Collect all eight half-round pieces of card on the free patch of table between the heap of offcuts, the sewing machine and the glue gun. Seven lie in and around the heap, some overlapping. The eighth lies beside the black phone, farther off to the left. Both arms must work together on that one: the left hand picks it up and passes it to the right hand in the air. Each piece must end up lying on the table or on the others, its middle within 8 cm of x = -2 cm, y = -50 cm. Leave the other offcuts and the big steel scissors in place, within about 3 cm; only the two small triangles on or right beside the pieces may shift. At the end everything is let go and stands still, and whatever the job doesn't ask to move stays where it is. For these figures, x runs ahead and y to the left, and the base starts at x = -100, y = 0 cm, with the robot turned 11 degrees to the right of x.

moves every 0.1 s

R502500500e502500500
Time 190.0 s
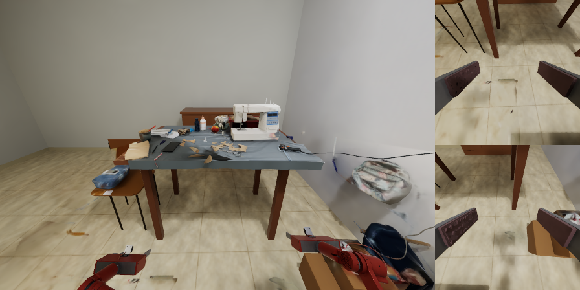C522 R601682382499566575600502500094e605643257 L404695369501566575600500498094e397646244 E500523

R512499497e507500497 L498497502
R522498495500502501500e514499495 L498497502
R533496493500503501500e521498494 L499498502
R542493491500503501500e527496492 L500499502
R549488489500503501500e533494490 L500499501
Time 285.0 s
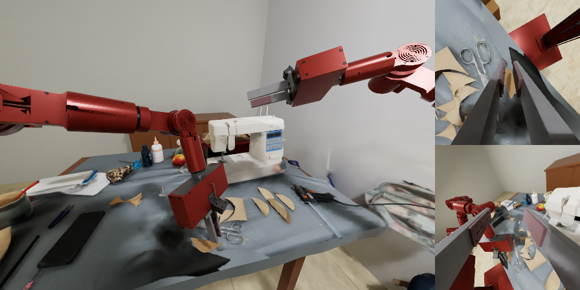C523 R521511354408529525536543583051e635520294 L495596319517598486449497414012e426505296 E500523

L446513523518504523500e515482474
L467503516510502513500e510491485
L488501506504501505500e504497494
L498500501
hold
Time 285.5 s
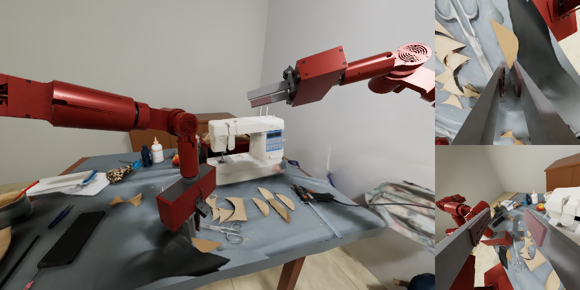C523 R521511354408529525536543583051e635520294 L483598325500600500447500415012e430500289 E500523

hold
hold
L499502500500500500521
L499503500500499500521
L499504500500499500508
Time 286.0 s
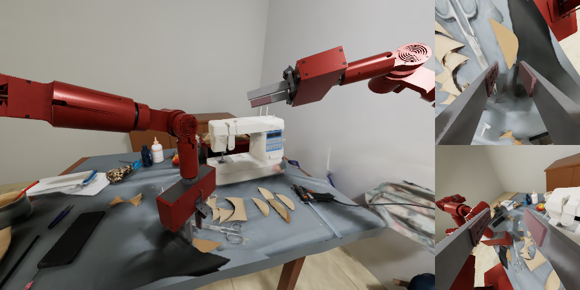C523 R521511354408529525536543583051e635520294 L483598325500600500448500415033e429500290 E500523

L499504499
L499504499e494504508
L499504500e493505510
L499505499
L500504499
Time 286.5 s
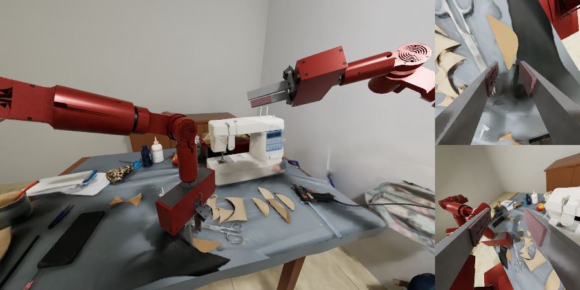C523 R521511354408529525536543583051e635520294 L483600324500600500448500415033e428502292 E500523

L500504499
L499504500
Le495503505
Le496503505
hold
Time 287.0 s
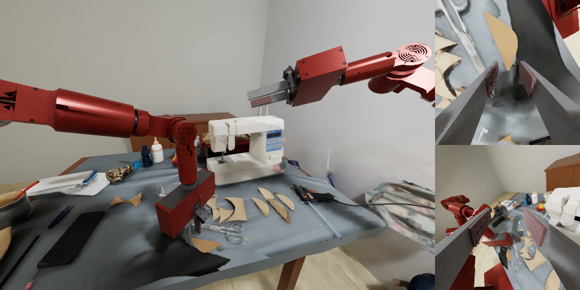C523 R521511354408529525536543583051e635520294 L482602324500600500448500415033e427503293 E500523

hold
hold
L500506500
L501512500
L501513500500499500500
L500509500
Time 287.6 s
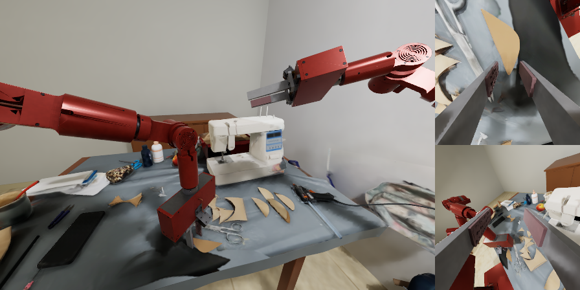C523 R521511354408529525536543583051e635520294 L483605324501600500448500414033e427504294 E500523

L500506500e496506508
L500503500500500500479e496505507
L500502500500500500479
L501501501500500500490
L501500501500500500492
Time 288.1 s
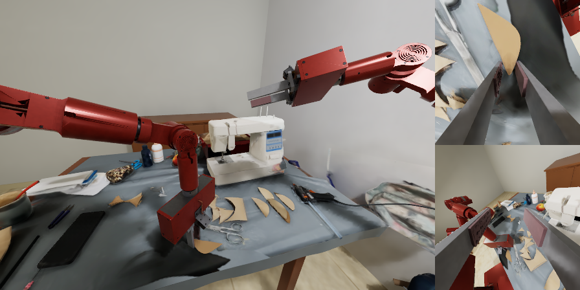C523 R521511354408529525536543583051e635520294 L483606324500600500448500414020e426505296 E500523

L500501501500500500492
L500501500500500499492
L501495500
L501488501
L500488500
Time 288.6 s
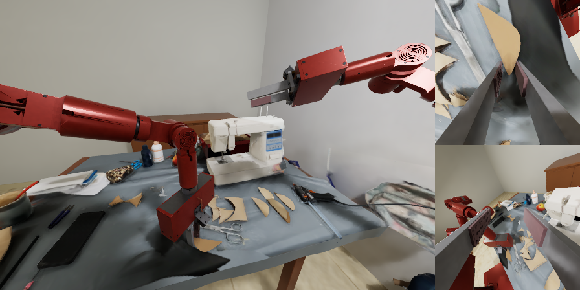C523 R521511354408529525536543583051e635520294 L482605324500600499449500414020e426505296 E500523

L500488500501500502490
L501487500
L502486499501500502490e503500498
L502486499502500503490
L502486499502500503490
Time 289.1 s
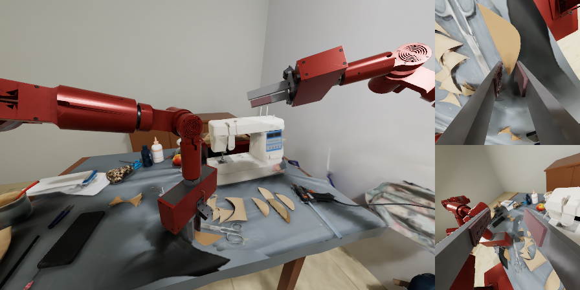C523 R521511354408529525536543583051e635520294 L483598324497600501449500414020e428503294 E500523

L502486499501500503490
L501490499
L501496499e498502503
Le497502504
hold
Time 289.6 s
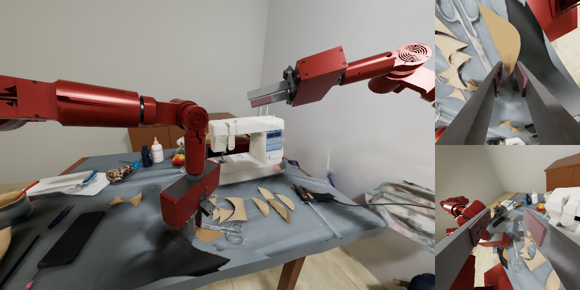C523 R521511354408529525536543583051e635520294 L484594323494600503449499414020e429503292 E500523

hold
hold
L502500498500500499490e499500500
L509500494496500496490e496502503
L518499487491501491490e494506509
L527497481487501486490e490509513
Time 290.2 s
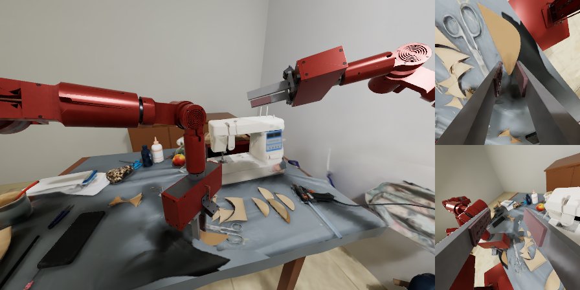C523 R521511354408529525536543583051e635520294 L489593319503600494448496415020e427505295 E500523

L535492478484500483490e488512516
L541484477482500479490e486515519
L544476479480500475490e483518521
L544465484479499473490e482521522
L542455492479497471490e481525523
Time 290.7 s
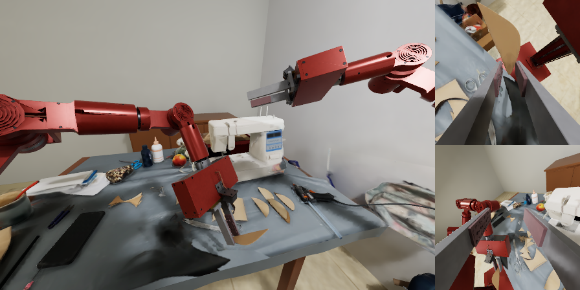C523 R521511354408529525536543583051e635520294 L511580309543581461445489417020e420514305 E500523

L538447502479495469490e479527522
L531441514479494468490e479529521
L522437525480492467490e480531519
L512437537482490468490e479531517
L501439547483489470490e480531515
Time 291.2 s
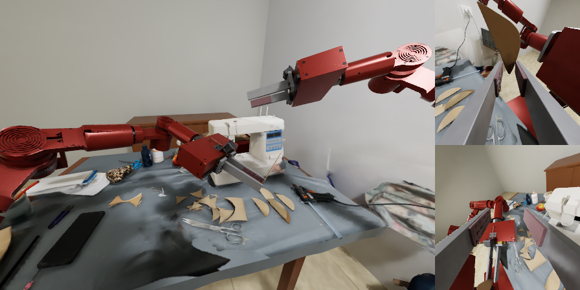C523 R521511354408529525536543583051e635520294 L524548320582526449450489414019e409529315 E500523

L492446553485488472490e482531512
L484454556486487475490e482529510
L478463556488487478504e484526508
L476471551490488481500e487523506
L477480544492490485490e490519504
